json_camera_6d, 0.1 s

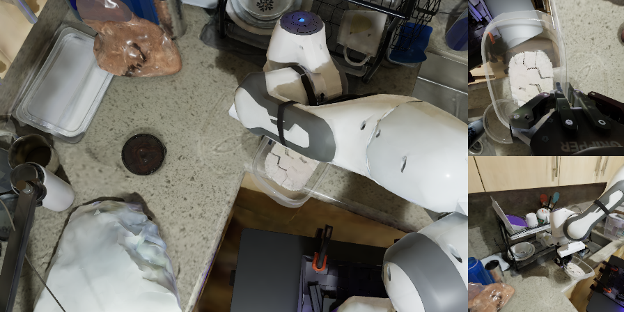R 76 -41 1092, -9 50 86, -84 -50 21, 13. Camera 1211, 0 -26 -97
{"arm": {"position": [0.076, -0.041, 1.092], "rotation": [-0.532, 0.706, -0.467, -0.842, -0.498, 0.205], "gripper": 0.013}}

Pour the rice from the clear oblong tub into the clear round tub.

{"arm": {"position": [0.087, -0.041, 1.081], "rotation": [-0.512, 0.731, -0.452, -0.852, -0.500, 0.157], "gripper": 0.000}}
